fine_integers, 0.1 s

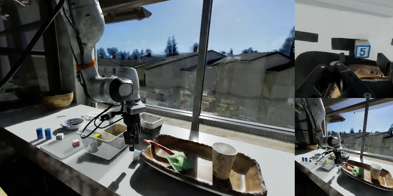R 472 -128 75, 1 -11 -99, 97 24 -1, 58. Camera -13 -469 435, 84 49 -22, 50 -86 2
47213,-12776,7509,18827,24169,-1195,5824

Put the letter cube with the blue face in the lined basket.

48731,-12822,6026,18938,24052,-1069,5771
